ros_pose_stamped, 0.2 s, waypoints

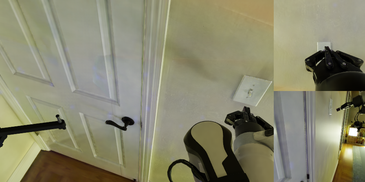R 684 -23 372, 88 27 -38, -29 96 1, 0. Camera 146 2 991, 50 37 -78, 60 -80 0
pose: {position: {x: 0.6839, y: -0.0232, z: 0.3725}, orientation: {x: -0.121, y: 0.823, z: 0.086, w: 0.548}}
gripper: {position: 0.0000}

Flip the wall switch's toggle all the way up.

pose: {position: {x: 0.6952, y: -0.0214, z: 0.3700}, orientation: {x: -0.122, y: 0.823, z: 0.084, w: 0.548}}
gripper: {position: 0.0003}
